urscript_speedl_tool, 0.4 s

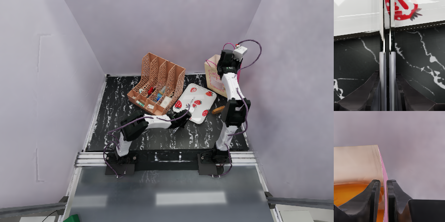R 465 637 708, 84 22 50, 54 -19 -82, 5. L 114 913 454, 41 71 57, 77 6 -63, 13. Camera 951, 0 86 51, 100 1 0

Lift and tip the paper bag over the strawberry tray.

speedl(in_tool([0.014, -0.044, -0.057, 0.22, 0.27, -0.23]), a=5) # right
rq_move(255) # right
speedl(in_tool([-0.054, 0.014, -0.079, -0.40, 0.01, 0.29]), a=5) # left
rq_move(255) # left
